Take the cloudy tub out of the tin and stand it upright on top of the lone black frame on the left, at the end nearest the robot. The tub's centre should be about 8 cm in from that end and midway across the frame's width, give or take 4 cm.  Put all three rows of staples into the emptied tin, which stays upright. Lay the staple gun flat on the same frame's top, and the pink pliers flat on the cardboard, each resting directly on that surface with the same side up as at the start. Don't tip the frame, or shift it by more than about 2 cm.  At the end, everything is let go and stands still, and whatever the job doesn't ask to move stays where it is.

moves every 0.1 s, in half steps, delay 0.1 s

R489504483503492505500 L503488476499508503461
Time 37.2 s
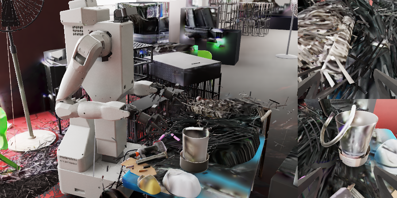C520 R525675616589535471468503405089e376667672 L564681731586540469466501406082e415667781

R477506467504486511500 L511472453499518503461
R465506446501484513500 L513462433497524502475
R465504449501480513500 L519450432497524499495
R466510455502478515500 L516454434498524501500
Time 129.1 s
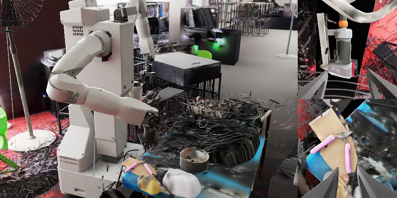C520 R500687583490596526593500537032e403601561 L499679841491599486414499551066e477520854

R501488497
hold
hold
hold
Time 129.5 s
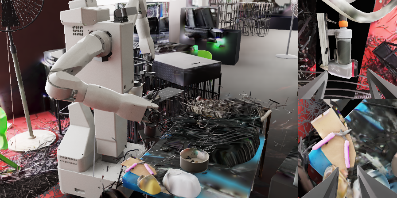C520 R501685582491596525593499537032e403599561 L499679841491599486414499551066e477520854

hold
hold
hold
hold
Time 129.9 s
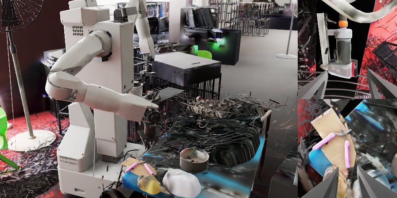C520 R501685582491596525593500536032e403599561 L499679841491599486414499551066e477520854

hold
hold
hold
hold
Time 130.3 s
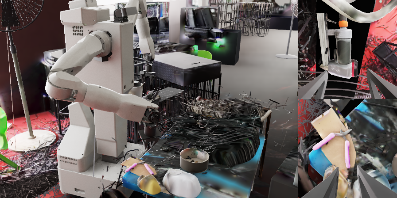C520 R501685582491596525593500536032e403600561 L499679841491599486414499551066e477520854

hold
hold
hold
hold
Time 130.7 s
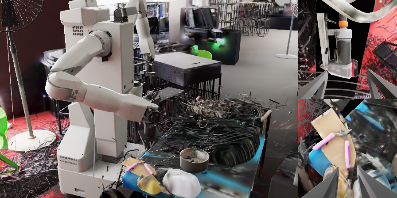C520 R501685582491596525593500536032e403600561 L499679841491599486414499551066e477520854

done
